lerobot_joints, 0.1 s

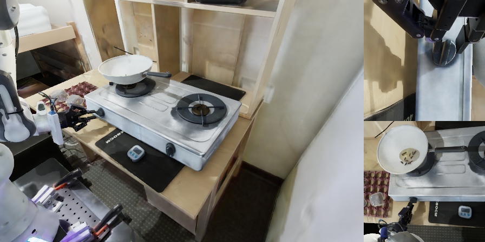R joints 31 34 30 -141 -107 91 72, 406 278 79, 93 -27 -24, 26 2 97, 27. Camera 101 -466 624, 61 44 -65, 58 -81 -1
{"j1.pos": 31.3, "j2.pos": 34.2, "j3.pos": 29.6, "j4.pos": -141.4, "j5.pos": -107.1, "j6.pos": 90.5, "j7.pos": 71.7, "grip.pos": 30}

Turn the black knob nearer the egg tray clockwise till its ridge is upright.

{"j1.pos": 29.7, "j2.pos": 33.9, "j3.pos": 29.2, "j4.pos": -141.1, "j5.pos": -108.0, "j6.pos": 93.3, "j7.pos": 71.0, "grip.pos": 30}
